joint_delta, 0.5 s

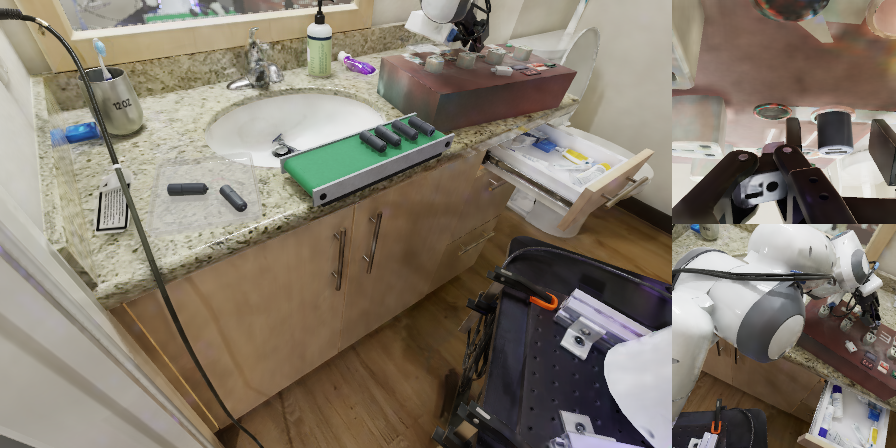R joints -38 46 -15 -77 -44 126 100, 680 412 109, 60 -39 -70, 55 84 0, 45. Camera -309 314 354, 65 30 -70, 45 -89 4

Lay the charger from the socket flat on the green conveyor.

R501495500493499501502457
